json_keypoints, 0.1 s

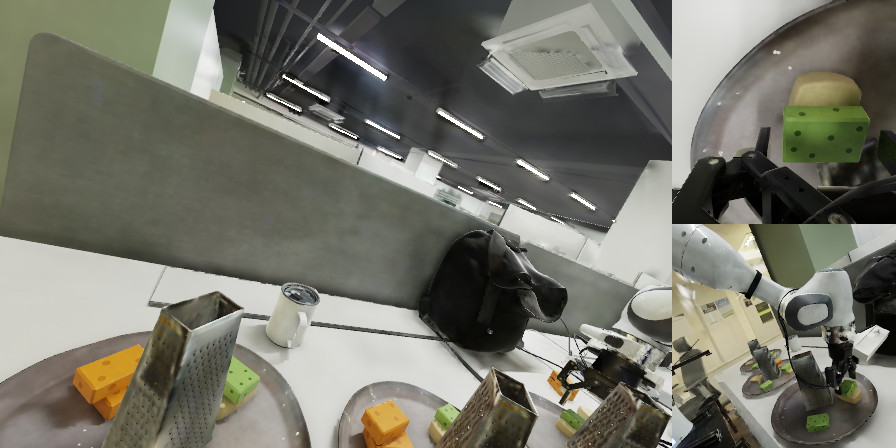R 507 -350 47, -2 21 -98, -100 -9 0, 81. Camera 312 513 346, 88 -45 -16, -37 -86 36
{"arm": {"points": [510.1, -375.9, 163.9, 557.5, -345.9, 46.5, 457.2, -354.8, 46.9]}}

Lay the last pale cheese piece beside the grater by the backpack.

{"arm": {"points": [508.9, -398.1, 202.0, 559.7, -375.3, 84.6, 459.9, -369.8, 85.0]}}
